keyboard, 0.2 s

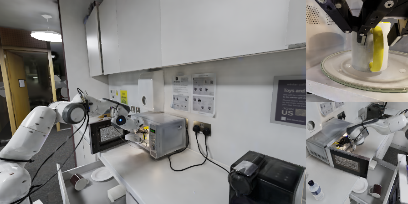R -78 437 1207, 42 54 73, 87 0 -50, 42. Camera 556, 0 15 99, 100 2 0

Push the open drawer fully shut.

> a1 r2 s2 x1
